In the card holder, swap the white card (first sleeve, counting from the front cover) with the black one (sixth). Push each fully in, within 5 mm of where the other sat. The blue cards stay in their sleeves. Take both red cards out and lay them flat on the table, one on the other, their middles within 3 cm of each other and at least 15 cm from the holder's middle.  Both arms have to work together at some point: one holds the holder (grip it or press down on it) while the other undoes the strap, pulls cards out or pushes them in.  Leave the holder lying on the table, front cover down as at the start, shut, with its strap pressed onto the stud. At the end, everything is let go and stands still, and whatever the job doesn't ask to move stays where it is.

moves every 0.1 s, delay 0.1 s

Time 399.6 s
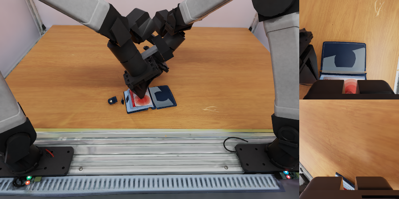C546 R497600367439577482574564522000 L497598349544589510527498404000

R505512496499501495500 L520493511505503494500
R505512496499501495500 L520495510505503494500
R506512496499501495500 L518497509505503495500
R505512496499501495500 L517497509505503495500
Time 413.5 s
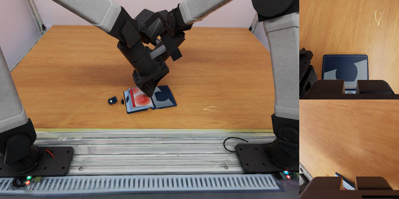C546 R497600366439577482574564521000 L504599352547587511524499403000

R505512496500500495500 L499512497498500503500
R505511496500500496500 L500512497498500503500
R505511496500500496500 L501512497498501503500
R505512496500500495500 L502512498498501503500
R505512496500500495500 L502512498499501503500
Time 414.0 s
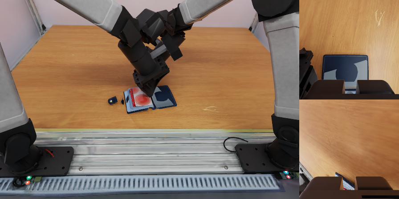C546 R497600366439577482574564521000 L504599352546588511525498403000

R505511496500500495500 L502512498
R505511496500500495500 L501512497
R505511496500500496500 L501512497
R505511496500500496500 L501512497
R505511496500500495500 L501512497
R505512496500500495500 L501512497
R505512496500500495500 L501512497
R505512496500500495500 L501512497
R505511496500500495500 L501512497
R505512496500500496500 L501512497
R505512496500500496500 L501512497
R505511496500500495500 L500512497
R505511496500500495500 L501512497
R505512496500500495500 L500512497
R505511496500500496500 L502512497
R505512496500500496500 L503513498
R505512496500500495500 L504513498
R505512496500500495500 L505513498
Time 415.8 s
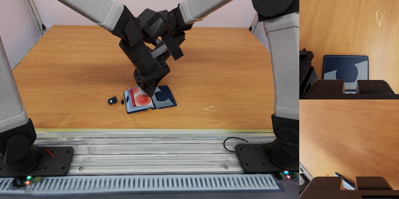C546 R497600366439577482574564521000 L505599352546588510526498403000

R504512496500500495500 L505513498
R504512496500500495500 L505513498
R504512496500500496500 L504513498
R504511496500500496500 L504513498500502502500
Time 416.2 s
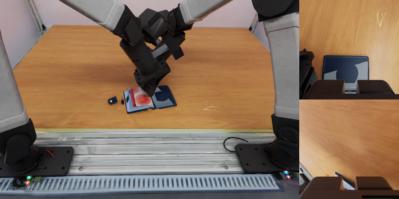C546 R497600367439577482574564521000 L505599352546588510526497404000

R504512496500500495500 L504513498500502502500
R504512496500500495500 L504513498500502502500
R504511496500500496500 L503513497500503502500
R504512496500500496500 L503513497500503502500
R504512496500500496500 L503513497500503502500
R504512496500500496500 L503513497500503502500
R504512496500500495500 L503513497500503502500
R504512496500500496500 L503513497500503502500
R503511496500500496500 L502513497500503502500
R503512496500500496500 L502513497500503502500
R504512496500500496500 L502513497500503502500
R503512496500500496500 L499512496500503502500
R503512496500500496500 L496511496500503502500
R503512496500500496500 L493510495500503502500
R503512496500500496500 L490508494500503502500
R503512496500500495500 L492506495500503502500
R503511496500500496500 L493504496500503502500
R503512496500500496500 L494502497500502502500
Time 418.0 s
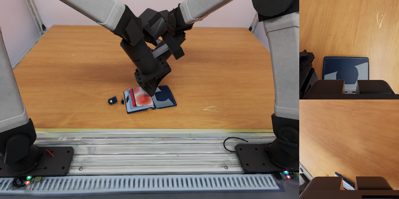C546 R497600367439577482574564521000 L506599353546588510526498403000

R503512496500500496500 L496500498500502502500
R503512496500500496500 L495498498501502501500
R503512496500500495500 L495496499503502499500
R503512496500500495500 L495494498504502497500
R503512496500500496500 L494493498506502496500
R503512496500500496500 L494494498505502497500
R504512496500500495500 L495496497503502499500
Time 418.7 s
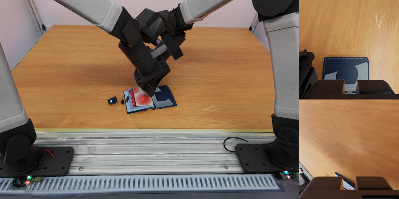C546 R497600367439577482574564521000 L505599352548587512525499403000

R504512496500500495500 L495496498
R504512496500500495500 L495496498
R504512496500500495500 L495495498
R503512496500500496500 L496495498
R504512496500500496500 L496495498
R504512496500500495500 L496496498
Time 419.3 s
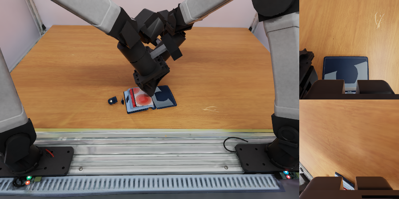C546 R497600367439577482574564521000 L505599352549586512524500403000

R504512496500500495500 L498496499
R503512496500500496500 L499496501
R504512496500500496500 L501496502
R504512496500500495500 L501496502
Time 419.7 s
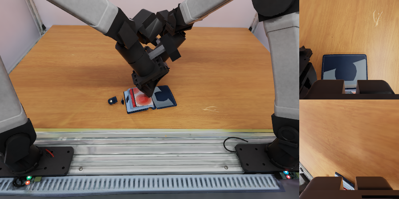C546 R497600367439577482574564521000 L504599351549586512523501403000

R504512496500500495500 L501497502
R504512496500500495500 L501497502
R504512496500500495500 L501497502
R504512496500500495500 L501497502
R504512496500500495500 L502498502
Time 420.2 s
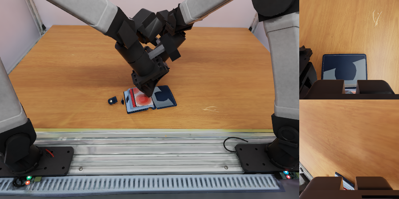C546 R497600367439577482574564521000 L504598351549587512523501403000

R504512496500500495500 L502498502
R504512496500500495500 L502499502
R504512496500500495500 L502499502
R504512496500500495500 L502499501
R504512496500500495500 L502499501
R504512496500500495500 L502499501
R504512496500500495500 L501499501
R504512496500500495500 L501499501
R504512496500500495500 L501499501
R504512496500500496500 L501499501
R504512496500500495500
R504512496500500495500 L502499502
R504512496500500495500 L503500502
R504512496500500495500 L503500502
R504512496500500495500 L503500502
R504512496500500495500 L502500502
R504512496500500496500 L502500502
R504512496500500495500 L502500502
R504512496500500495500 L502500502
R504512496500500496500
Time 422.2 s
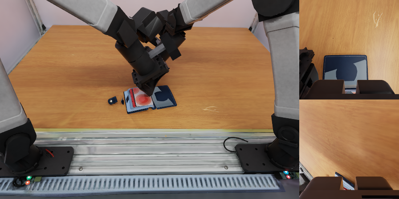C546 R497600367439577482574564521000 L504598352549586513523502403000

R504512496500500495500 L500502500
R504512496500500495500 L500503499
R504512496500500495500 L499503499
R504512496500500495500 L499503500
R504512496500500495500 L499502499
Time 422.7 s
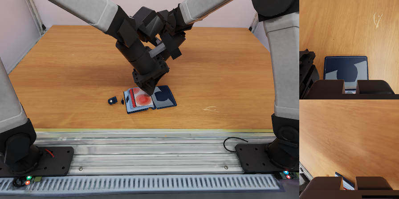C546 R497600367439577482574564521000 L505598352549586513523502403000

R504512496500500495500
R504512496500500495500
R504512496500500495500
R504512496500500495500 L500502500
R504512496500500495500 L499503499
R504512496500500495500 L499504499
R504512496500500495500 L498504498499500501500
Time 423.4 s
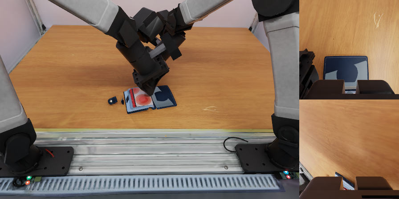C546 R497600366439577482574564521000 L505598352549586513523502403000

R504512496500500495500 L497506497
R504512496500500495500 L497506497
R504512496500500495500 L497506497498500502500
R504512496500500495500 L497506497
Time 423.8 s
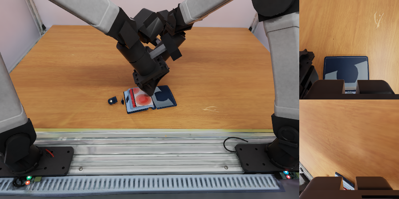C546 R497600366439577482574564521000 L505599352549586513523501403000

R504512496500500495500 L497506497
R504512496500500495500 L496507496
R503509498500500495500 L496507496
R502506499500500495500 L496507496
R501502500500500496500 L496507496498500502500
R499500502501500496500 L496507496498500502500
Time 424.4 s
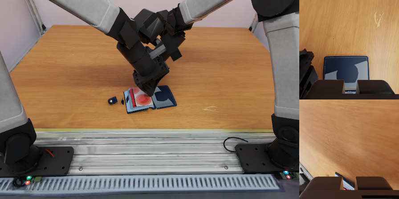C546 R497600366439577481574563520000 L505599352549586513523501403000

R501495503502500497500 L496507496
R503491503502500498500 L496506496
R510491504 L496506496
R516492505503500501500 L496506496
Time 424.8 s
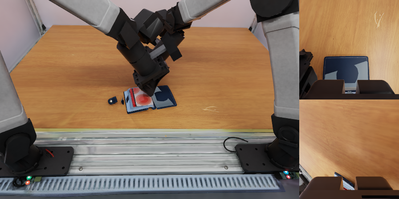C546 R498600367441579481576562520000 L505599352549586513523501403000

R522492506503500503500 L495506496498499502500
R526493505503500504500 L495506496498499502500
R523493504503501502500 L493506496498499503500
R517496504504500501500 L493505496498499503500
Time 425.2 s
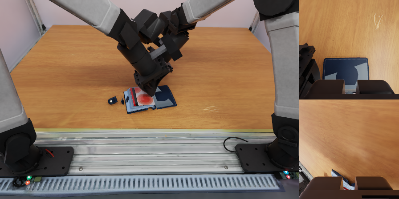C546 R502601367440577480575563520000 L506599352550586512523501403000

R509495504505500502500 L494504497
R503492507505500504500 L496502498
R500491508505501504500 L497501499
R500493508505501504500 L498500500
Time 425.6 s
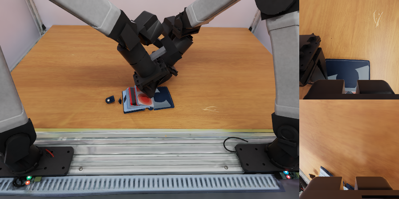C546 R506604366442579479576562521000 L505600352549586511523500403000

R501493508505501503500 L498500500
R501492509505501503500
R499492509505501502500
R497492508505502502500
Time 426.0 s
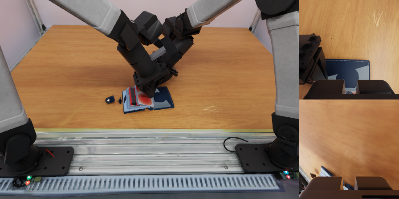C546 R506604366440577479575563520000 L505600352549586511523500403000

R495493508505502502500
R493493507505502502500
R494493507505502501500
R495493507504502501500
R496493507504502500500 L502498501
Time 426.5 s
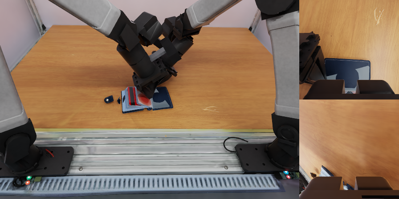C546 R505604366439577479574564521000 L504601351548587511523500403000

R496493507504502501500 L502498501
R496493507504502501500 L502498501
R496493507504502501500 L502498501
R496493507504502501500 L502498501
R497493506504501500500 L502499501
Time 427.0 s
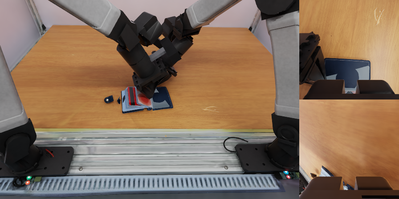C546 R505604366439577480574564520000 L504601351548587511524500403000

R498493506504501500500
R498493505503501501500
R498494505503501501500
R500494503
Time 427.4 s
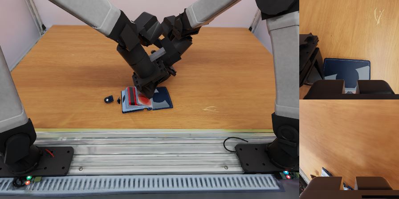C546 R504604367440578482575563522000 L504601351548587511524500403000

R501494502
R501494501
R500494501
R500495500
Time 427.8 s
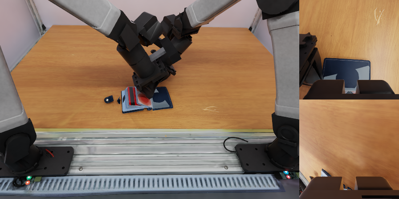C546 R504604368441579484576562522000 L504601351548587511524500403000

R499495499
R499495498
R499495498
R499497498
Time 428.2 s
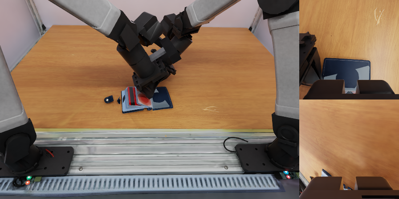C546 R504604368440579485575562523000 L504601351548587511524500403000

R499498497
R499499498
hold
hold
